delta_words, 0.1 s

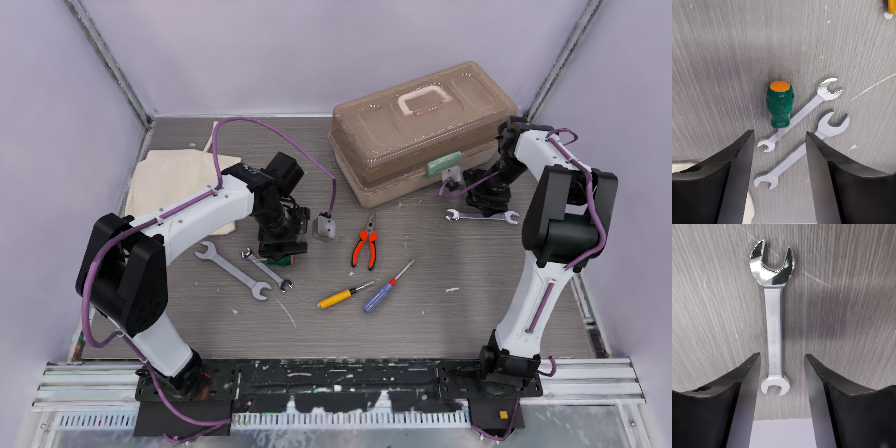R 358 820 517, -23 97 4, 4 -3 100, 42. L -135 777 385, 25 97 0, -2 0 -100, 49. Camera 864, -1 87 49, 100 1 0

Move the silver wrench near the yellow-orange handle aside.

R right 1 down 22 near 4 tipnear 1 cw 1 close 1 L left 1 up 1 tipaway 0 close 1
